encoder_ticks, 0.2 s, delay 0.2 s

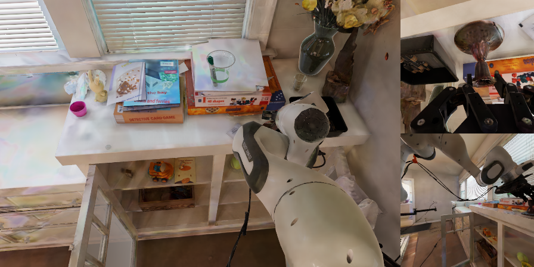R joints -34 20 2 -106 11 173 -13, 666 -440 490, 61 -35 -72, 49 87 -1, 41. Camera 229 1 1135, 56 -21 -80, -33 -94 1
1658,2278,2066,841,2173,4012,1899,41

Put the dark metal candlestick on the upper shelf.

1632,2235,2090,823,2196,3989,1869,1
